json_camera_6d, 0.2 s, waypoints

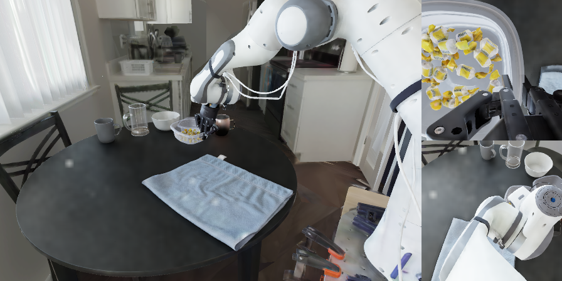R -35 -20 1081, -24 79 57, 70 54 -46, 15. Camera 507, 0 -91 -41
{"arm": {"position": [-0.035, -0.020, 1.081], "rotation": [0.669, -0.292, 0.683, 0.705, 0.542, -0.458], "gripper": 0.015}}

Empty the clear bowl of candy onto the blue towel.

{"arm": {"position": [-0.024, -0.021, 1.069], "rotation": [0.667, -0.304, 0.681, 0.718, 0.507, -0.477], "gripper": 0.000}}
